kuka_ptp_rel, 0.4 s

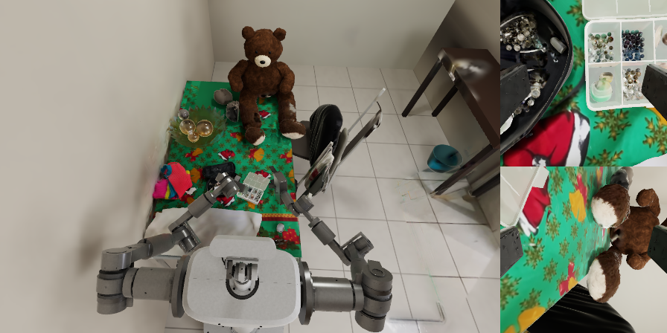R joints 137 -76 -140 -77 7 39 -52, 690 -123 98, 88 32 -34, 32 13 94, 94. L joints -121 -106 137 -80 -2 90 -26, 608 72 69, 37 -17 -91, -42 -91 0, 85. Camera -150 -16 1395, 57 2 -82, 5 -100 2

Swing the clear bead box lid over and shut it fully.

R: PTP_REL {A1 -0.48, A2 0.03, A3 0.21, A4 0.27, A5 -0.76, A6 -0.54, A7 0.47}
L: PTP_REL {A1 -0.99, A2 2.66, A3 3.86, A4 0.90, A5 -3.08, A6 -2.45, A7 -3.36}
L: GRIP(74.8)
